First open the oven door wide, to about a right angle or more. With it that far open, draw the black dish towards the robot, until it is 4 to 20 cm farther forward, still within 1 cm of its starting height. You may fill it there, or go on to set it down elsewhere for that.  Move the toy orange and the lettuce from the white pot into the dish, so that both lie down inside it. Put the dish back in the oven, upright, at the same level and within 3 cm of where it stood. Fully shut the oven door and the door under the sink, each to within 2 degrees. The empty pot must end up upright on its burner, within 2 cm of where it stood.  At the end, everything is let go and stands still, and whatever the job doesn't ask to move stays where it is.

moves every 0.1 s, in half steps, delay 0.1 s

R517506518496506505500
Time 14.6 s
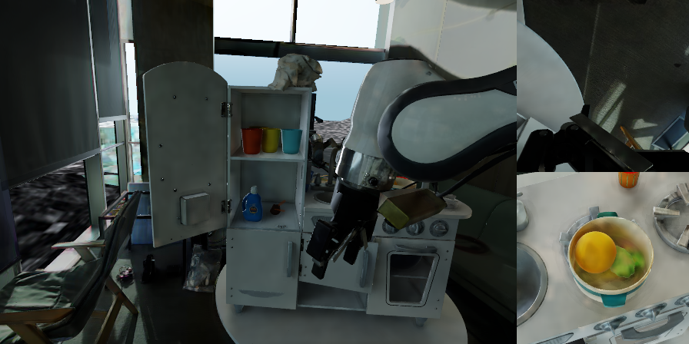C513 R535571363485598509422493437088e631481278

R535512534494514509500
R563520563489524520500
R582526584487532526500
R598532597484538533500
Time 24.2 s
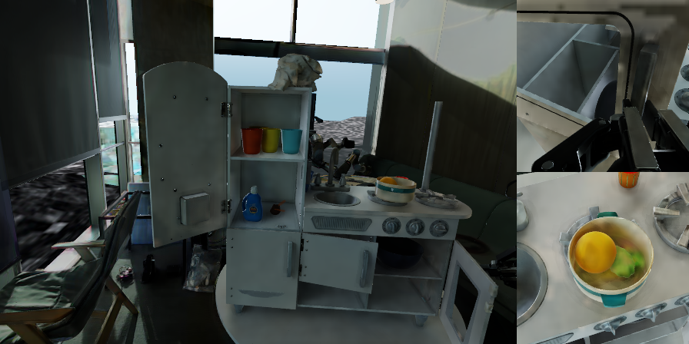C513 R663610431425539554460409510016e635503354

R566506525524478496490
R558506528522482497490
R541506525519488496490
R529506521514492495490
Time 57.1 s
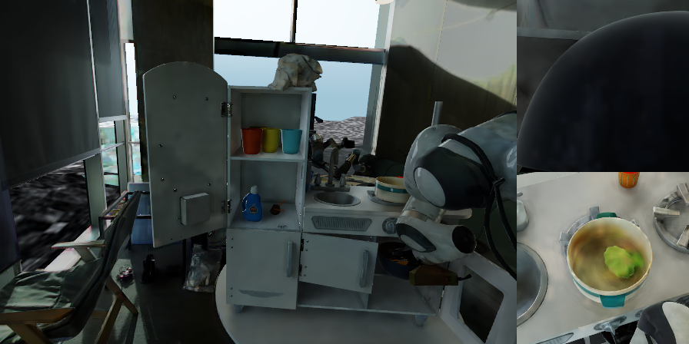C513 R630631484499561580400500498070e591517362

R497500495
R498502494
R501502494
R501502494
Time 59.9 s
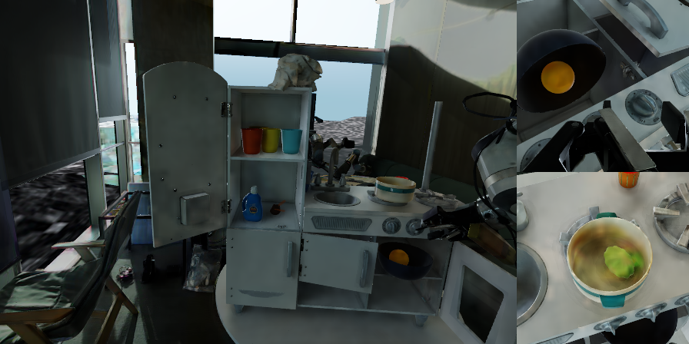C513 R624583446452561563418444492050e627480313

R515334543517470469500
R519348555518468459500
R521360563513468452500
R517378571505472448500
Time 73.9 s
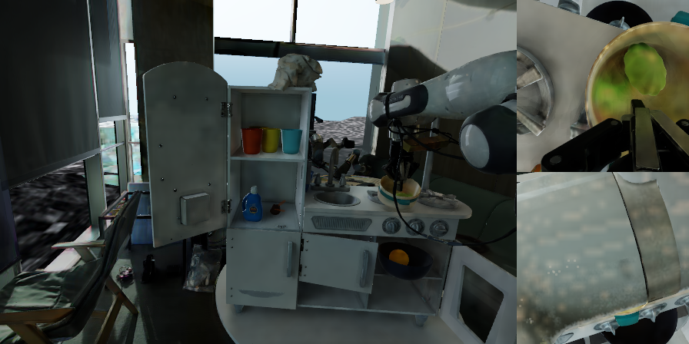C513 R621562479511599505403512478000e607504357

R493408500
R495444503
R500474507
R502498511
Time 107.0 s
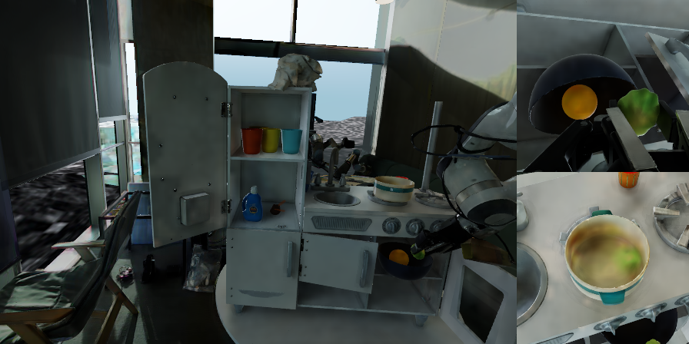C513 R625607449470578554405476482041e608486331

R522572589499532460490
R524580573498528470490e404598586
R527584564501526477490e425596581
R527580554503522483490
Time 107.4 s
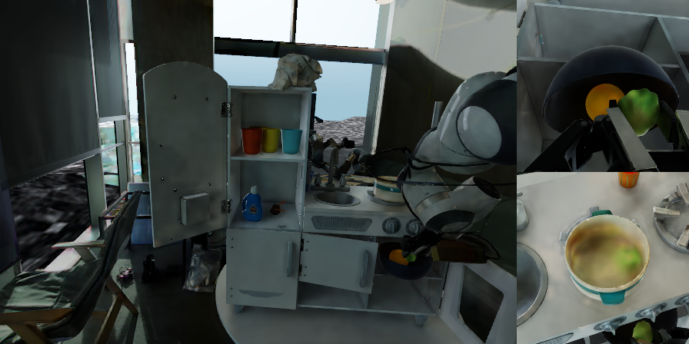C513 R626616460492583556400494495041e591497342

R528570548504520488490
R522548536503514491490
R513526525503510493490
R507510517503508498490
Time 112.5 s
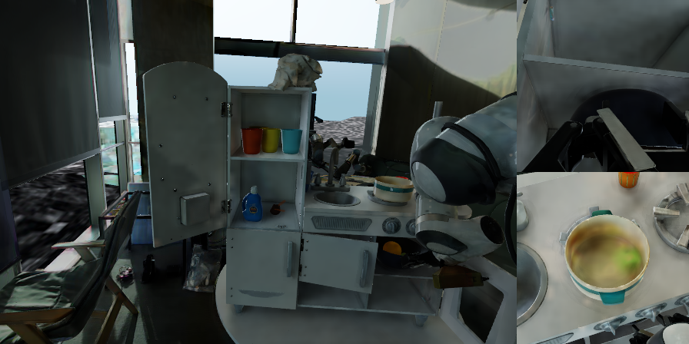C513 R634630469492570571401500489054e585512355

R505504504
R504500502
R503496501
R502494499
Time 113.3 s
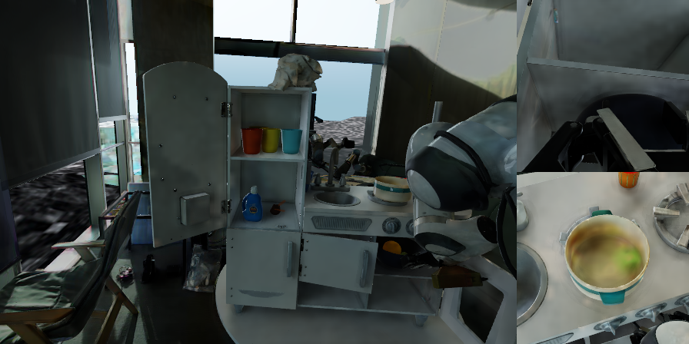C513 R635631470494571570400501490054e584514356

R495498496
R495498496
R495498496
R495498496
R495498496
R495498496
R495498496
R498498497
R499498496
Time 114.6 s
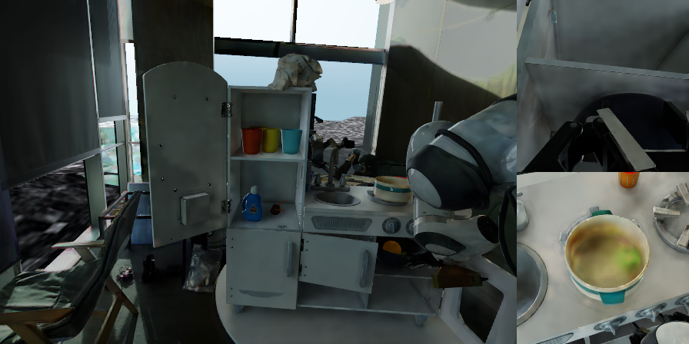C513 R635630470493571570400500490054e584513355

hold
hold
R500480486498498501487
R497458471497500502487
R494426448497500507468
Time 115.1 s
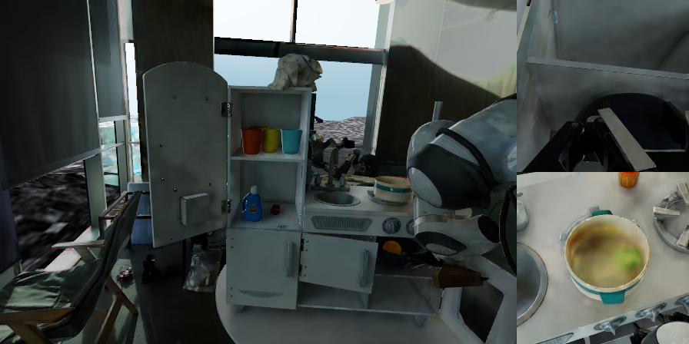C513 R635630469493571570401501490048e584512354

R491402431497504509478
R499382413497504514461
R505372402498502518469
R532376395501496523474
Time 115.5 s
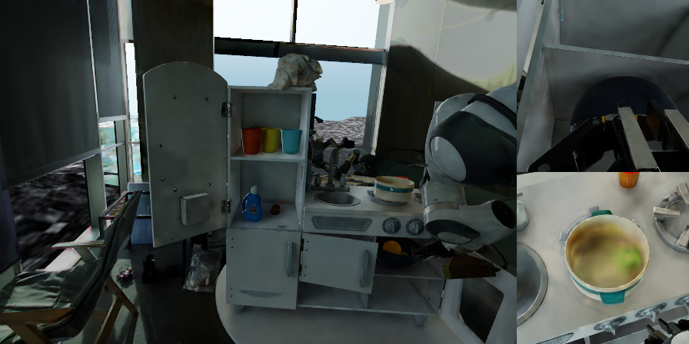C513 R636617461492573568401499489020e590500345

R557382393506490527484
R581392396513486530493
R593396399516484530500
R604410411519482524500
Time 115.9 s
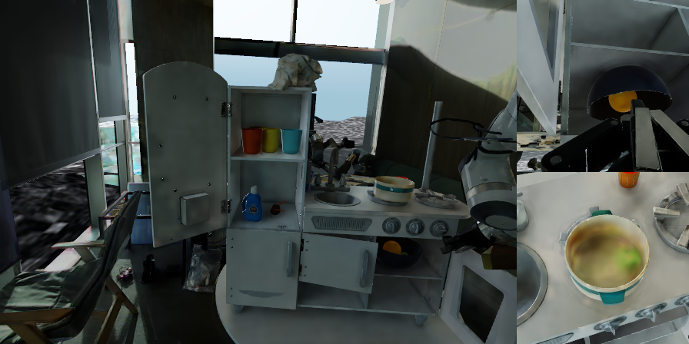C513 R647603446484572567401491485000e611485328

R613418425520480518500
R631436444516482506500
R646458458508482494500
R644484469501486484500e433504568
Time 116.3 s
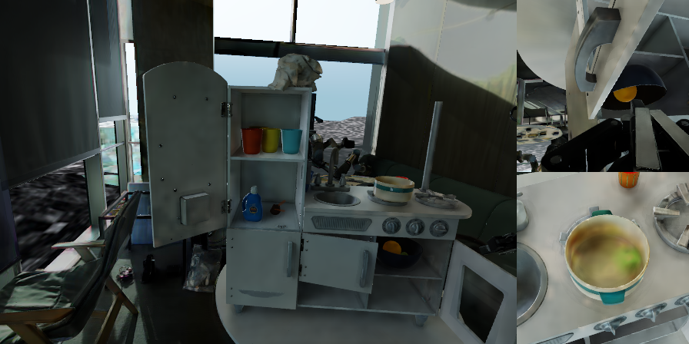C513 R664595433471567568405485474000e637481311

R619490489498488480500
R633498496492488467500
R631512493491480458500
R629540477487472456500
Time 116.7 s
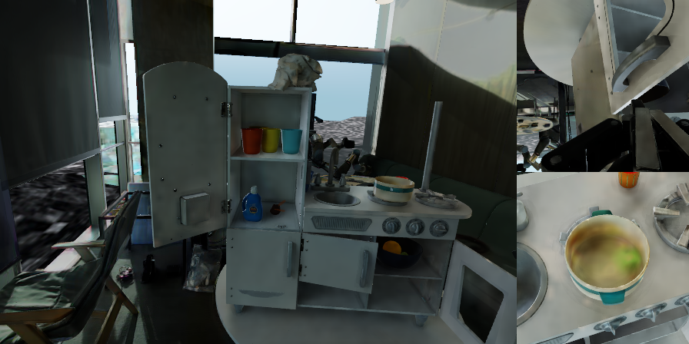C513 R680594426466565568407488466000e635481314

R571574458488462465500
R514592449491456472500
R466590451495456482500
R439578454496460488500
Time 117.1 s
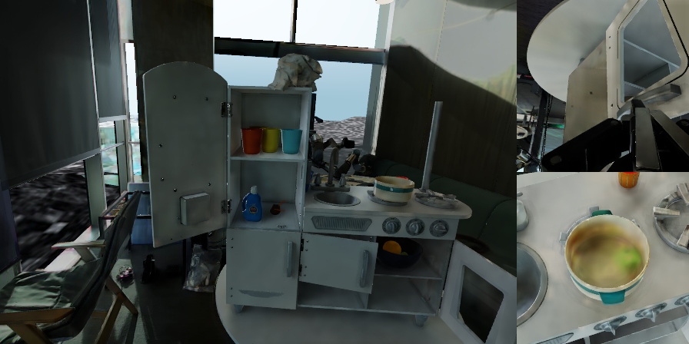C513 R686602418463572559414499449000e626484330

R430552461499474496500e505496489
R427528468503486501500e520480448
R417506482507496507500
R407490491511502512500
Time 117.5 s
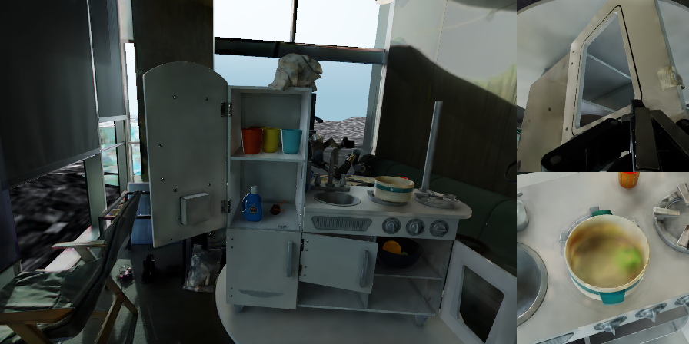C513 R673612410456573552422497437000e625485330

R396480501511506516500
R386476508512510521500
R381474521511514524500
R379472532510516525500
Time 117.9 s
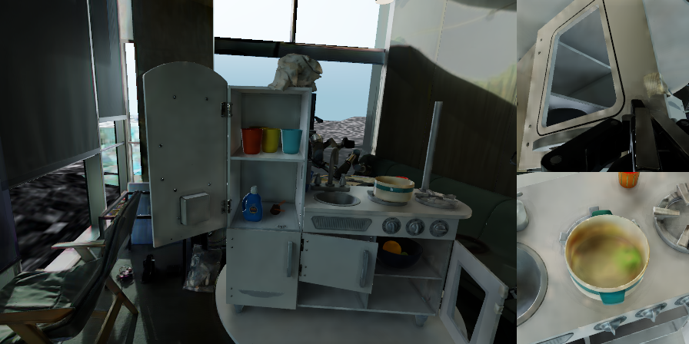C513 R655613408450568553423493436000e632481317

R384476550509524523500
R391484563506532520500e498498494
R398492577503536515500
R404500583501538509500
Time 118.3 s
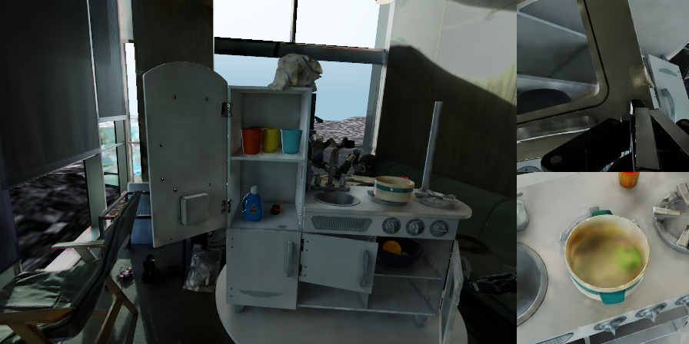C513 R634610414445557561419483443000e638481309

R416506594502538506500
R426512604501536504500
R446522615498536501500
R456524630499534498500
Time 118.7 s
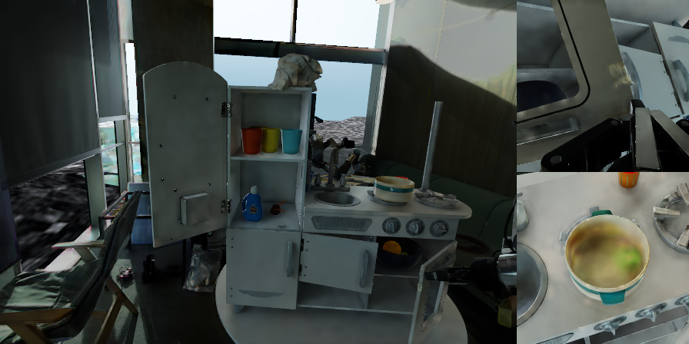C513 R616609424451551571413474458000e630480315

R469532635501532497500
R478538637499532498500
R487542630499530498500
R494544625499528498500
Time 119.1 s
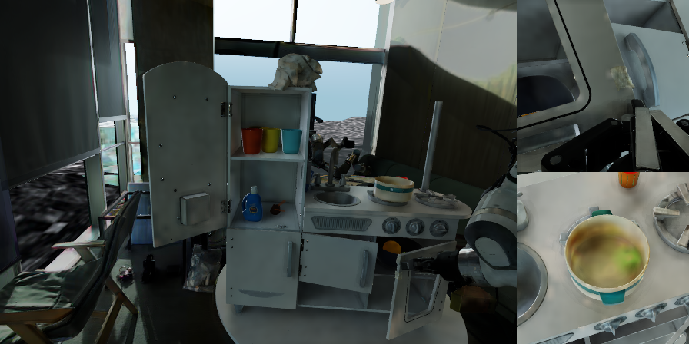C513 R608611438460549578409472471000e613483326

R500542616499526498500
R502538608499524498500e404566576
R508532596499520498500e426560565
R513528586497518499500
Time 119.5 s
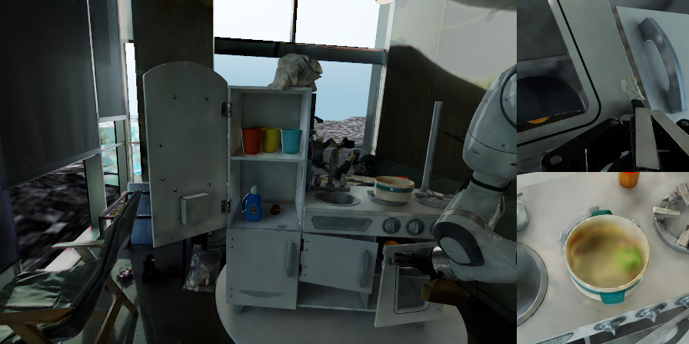C513 R605615450468548581406471480000e599489335

R520524578497516499500
R521522573498516501500
R520522571500516500500
R516524569497516499500
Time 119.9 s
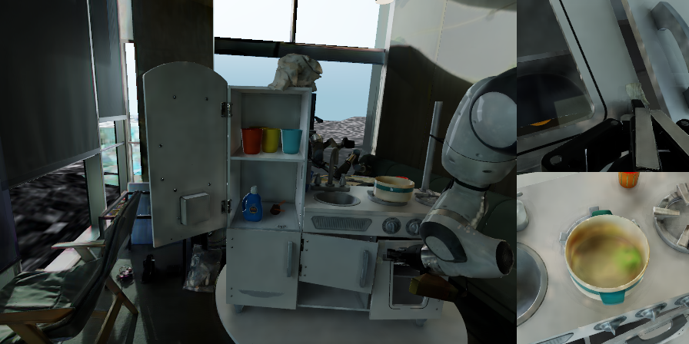C513 R605616458471548583406470484000e594494339

R514524556497514499500
R512522543497510499500
R513520533499508498500
R514518527499508498500
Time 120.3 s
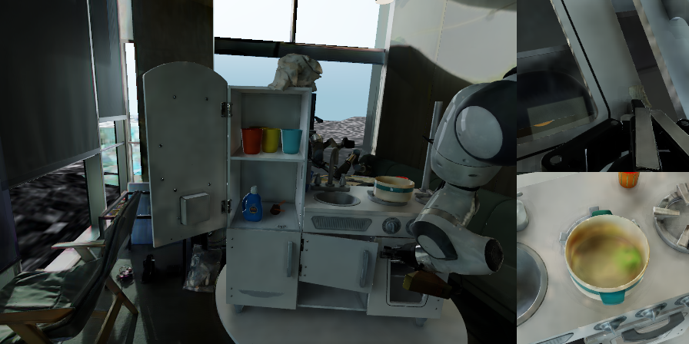C513 R605617463473548583406470487000e591497342

R514516524499508498500
R513514525499508498500
R510512522499506498500
R507510517
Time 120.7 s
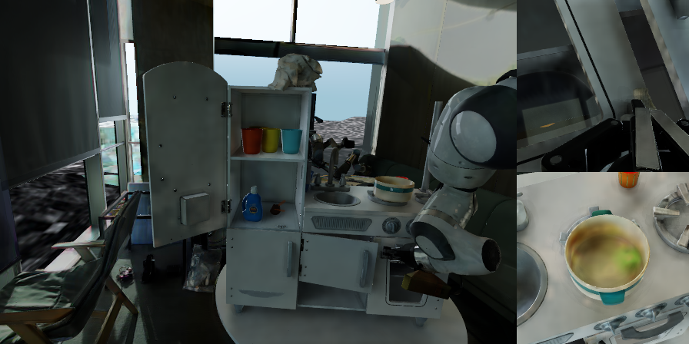C513 R606618464475548584405470488000e590498343

R507506517
R507502517
R506500515
R506498515
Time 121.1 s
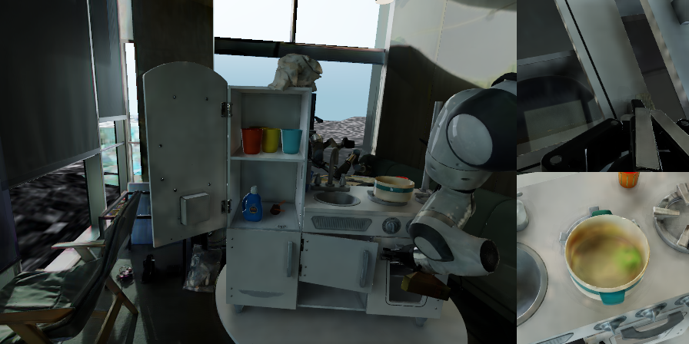C513 R606619464475549583405470489000e590498344

R506498515
R506498515
R502494492498500501500
R497492468496498501500
R488488426491494501500
R476482383488490501500
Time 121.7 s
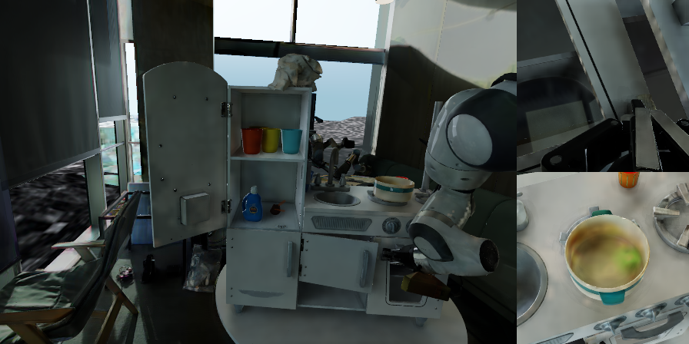C513 R606620463476550583405471490000e590498343

R440474359484484501500
R407466350485480503500
R371462375486476505500
R352466401489476505500
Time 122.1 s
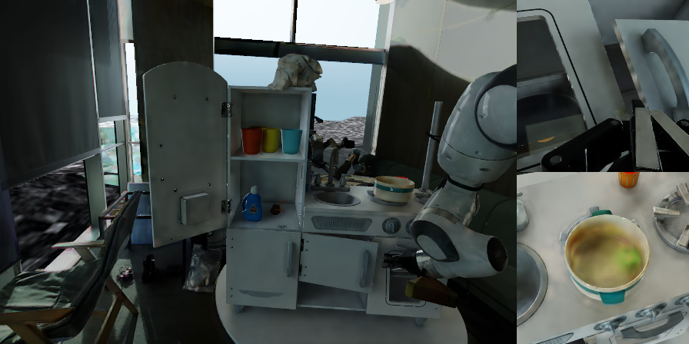C513 R600619450474556578405470490000e594492336

R345472434491476504500
R345480458494478502500
R376488507497484499500
R408492549500492500500
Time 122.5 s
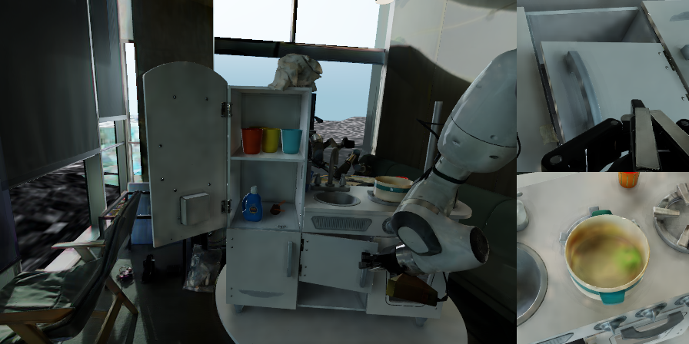C513 R577615443464559573408467482000e596488329

R448500577
R476510589501500497500
R494518579
R503520568e450544537
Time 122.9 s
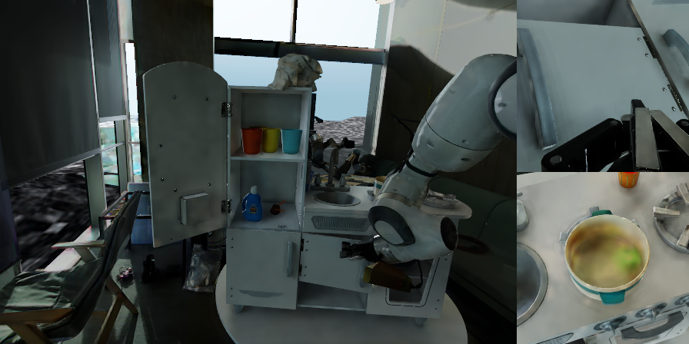C513 R568612454462556573408465480000e590492332

R504518558e461538532
R502514552
R500510549
R501508548
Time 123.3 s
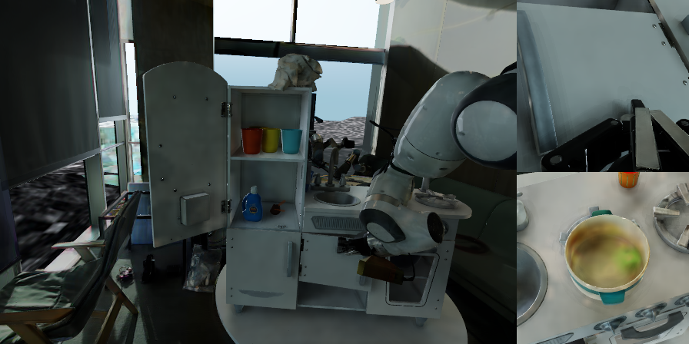C513 R569613463464557574408466481000e584497337

R500506532
R499506516
R500502514
R502498513
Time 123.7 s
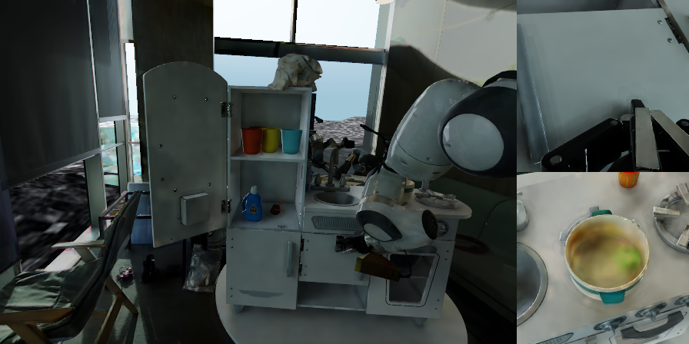C513 R568614466464558573408466481000e583499340

R502498513
R502498513
R502498513
R502498513
R502496492
R500494471
R500486444502496499515
R498480416502496499515
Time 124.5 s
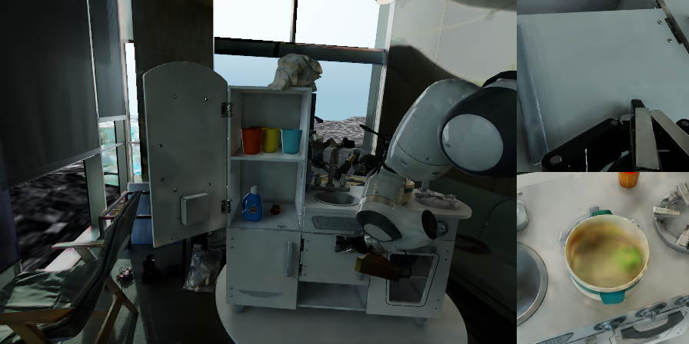C513 R568615466464558573408466481001e583499339

R499472403502494499532
R498462402500494500523
R501458410501492502537
R504458417499492503532
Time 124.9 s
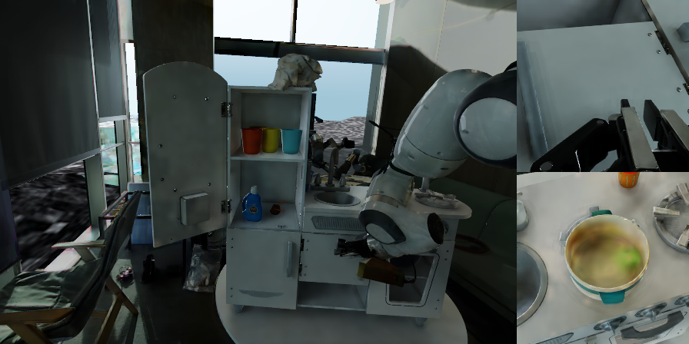C513 R568613458464559573408466481023e585495335

R504460422501492504540
R504464422499492503534
R503466423501492502540
R500468422501490502535
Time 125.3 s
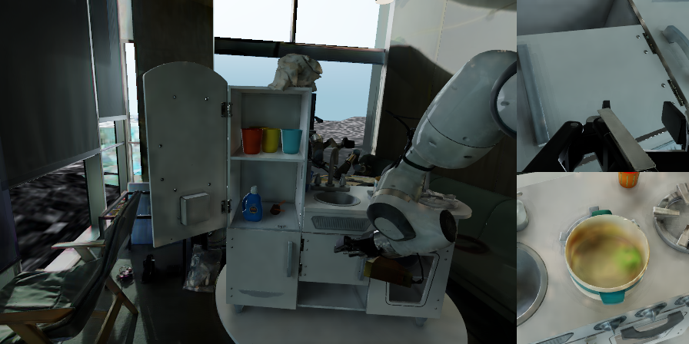C513 R569609452463558572408465481058e591490330

R499474435501492502526
R498482448501492502518
R499488460501494502509
R498494465502494499500
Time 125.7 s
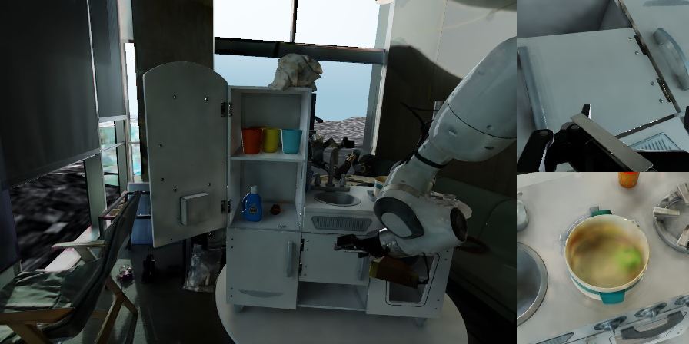C513 R569606447461558572409464480088e596487327

R497496468502494499500
R498496470502494499500
R499494474
R500494483
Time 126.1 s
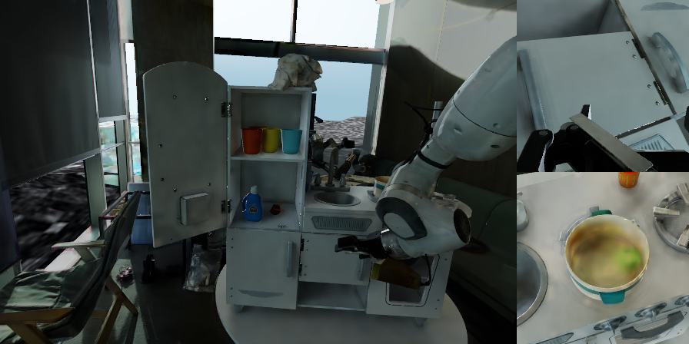C513 R569606445460558571409465478088e598486326

R499494491
R499496498
hold
R498500504
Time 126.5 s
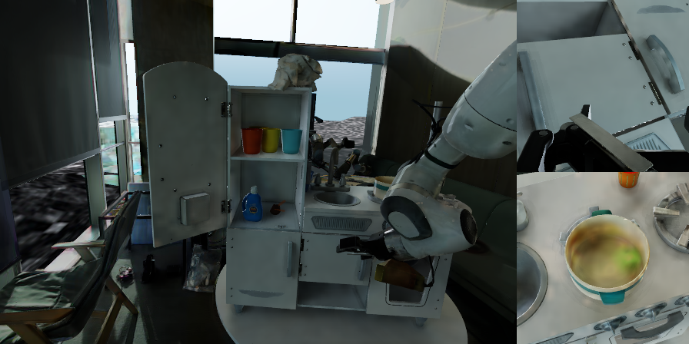C513 R569605442459558571409464477088e600485324

R499502506
R499504506
R499504506
R499504506
R501504504
R501504504
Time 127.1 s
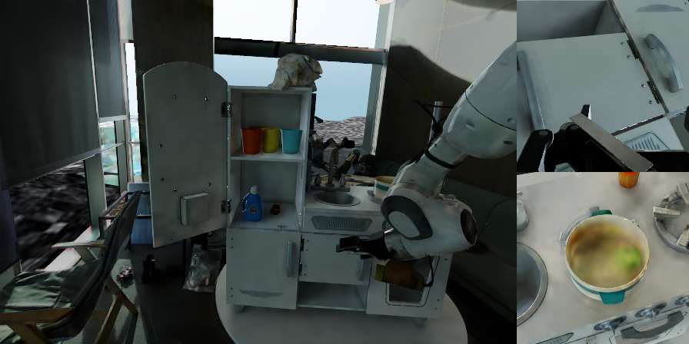C513 R568605443459557571410464477088e600484324

R501504504
R501504504
R501504504
R501502504
R501500504
R501498504
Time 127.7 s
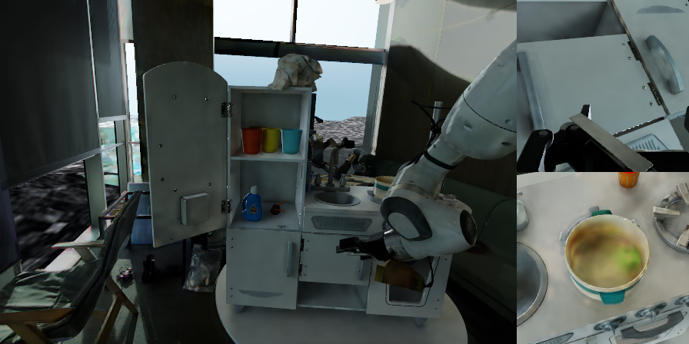C513 R568605443459557571410464477088e600485325

hold
hold
hold
hold
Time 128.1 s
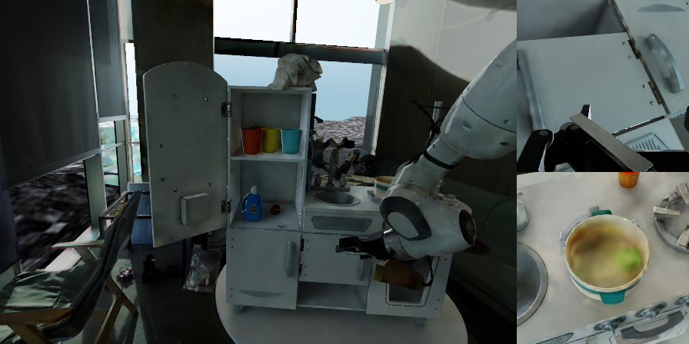C513 R568605443459557571410464477088e600485325

hold
hold
hold
hold
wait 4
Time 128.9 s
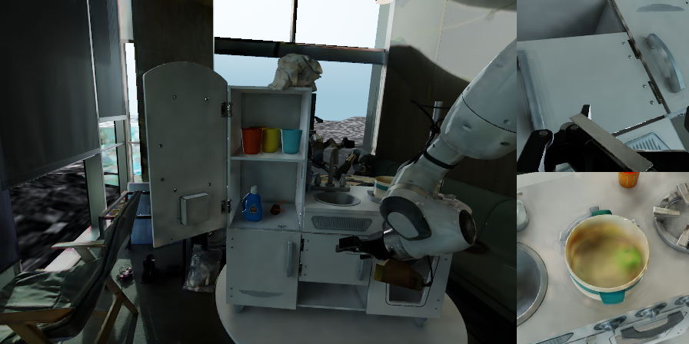C513 R568605443459557571410464477088e600485325

hold
hold
hold
hold
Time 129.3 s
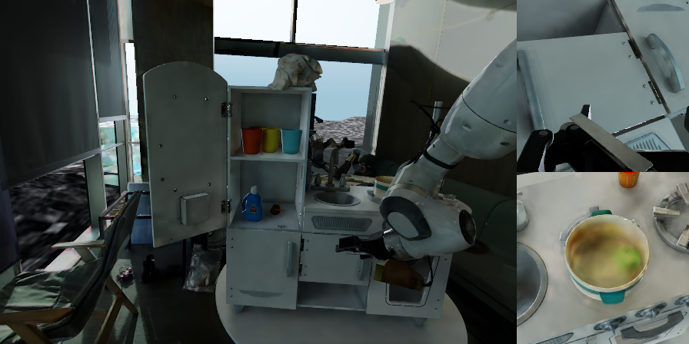C513 R568605443459557571410464477088e600485325

done
